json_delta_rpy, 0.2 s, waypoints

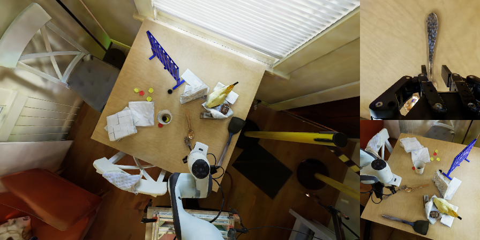R 472 33 58, 0 -1 -100, -47 88 -1, 32. Camera 618 122 962, 6 1 -100, 7 -100 0

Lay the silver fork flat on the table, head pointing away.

{"arm": {"position": {"x": -3.1, "y": -0.3, "z": -34.5}, "rotation": {"roll": 0.2, "pitch": 0.4, "yaw": -0.4}, "grip": 0.37}}
